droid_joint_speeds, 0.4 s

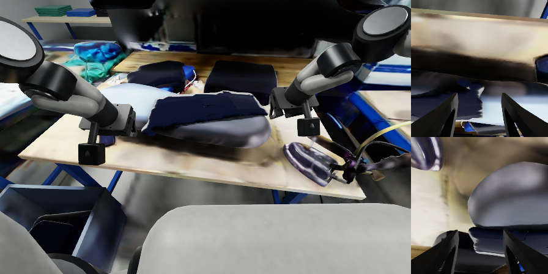R joints -81 72 -71 -120 -44 -46 -51, 433 -170 186, 33 3 -94, -10 99 0, 47. L joints -87 94 -80 -126 -61 -52 -30, 363 275 189, 34 -2 -94, 7 100 0, 47. Torso joints 480. Base. Camera 62 58 492, 68 0 -73, -1 -100 -1

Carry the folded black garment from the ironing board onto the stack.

[0.00, 0.00, 0.00, 0.00, 0.00, 0.00, 0.00, 0.49, 0.00, 0.00, 0.00, 0.00, 0.00, 0.00, 0.00, 0.48, 0.000, 0.047, -0.013, 0.027]
